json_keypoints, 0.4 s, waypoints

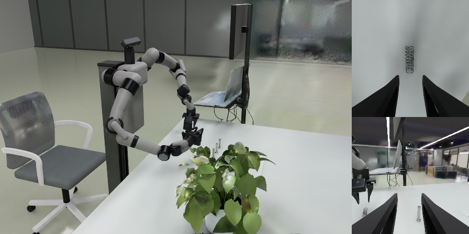R 437 -103 169, 26 92 30, 96 -28 1, 34. L 312 160 59, 0 0 -100, -99 -15 0, 33. Camera 851 -1664 828, -31 89 -34, 94 33 0
{"right": {"points": [405.6, -213.1, 133.1, 411.0, -95.6, 169.1, 462.6, -110.5, 169.8]}, "left": {"points": [312.1, 159.3, 179.3, 285.9, 155.8, 59.2, 338.8, 163.7, 59.3]}}

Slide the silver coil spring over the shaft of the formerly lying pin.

{"right": {"points": [377.0, -202.2, 131.1, 385.1, -90.5, 182.1, 436.6, -107.3, 181.9]}, "left": {"points": [312.1, 159.4, 179.4, 285.6, 155.9, 59.3, 339.3, 163.8, 59.4]}}
